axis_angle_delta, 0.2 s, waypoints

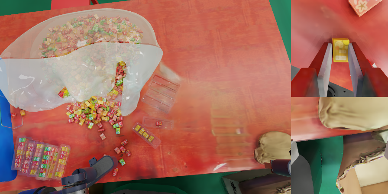R 415 -468 107, 2 0 -100, 2 -100 0, 90. L 350 176 18, 0 0 -100, 63 -77 1, 16. Camera 416 -41 853, 29 8 -95, 6 -100 -7

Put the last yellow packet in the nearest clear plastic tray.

right position: -0.1 0.1 -0.2; rotation: -0.51 0.26 0.82 0.1
left position: 0.0 0.0 0.0; gripper: 1.1
